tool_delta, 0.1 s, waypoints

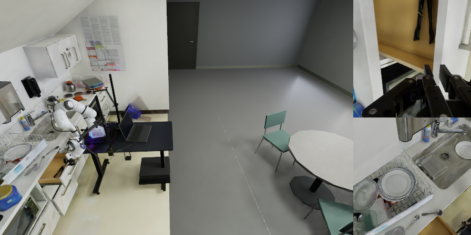R -1174 1526 1359, -68 73 -8, 73 68 4, 18. Camera 1553, 0 56 83, 100 0 0

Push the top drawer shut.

R468574521515505500483
